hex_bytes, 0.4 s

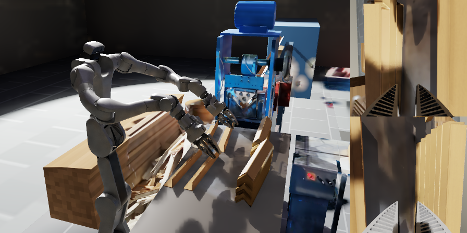R 196 729 1473, 67 66 -33, 60 -75 -28, 30. L 353 745 1892, 71 67 -24, -64 74 20, 30. Base. Camera 840, 0 34 94, 100 0 0

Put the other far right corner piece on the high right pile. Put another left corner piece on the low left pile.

7E851664FB6C8197F3BD48209F565847A7CA7D9BE8800800800
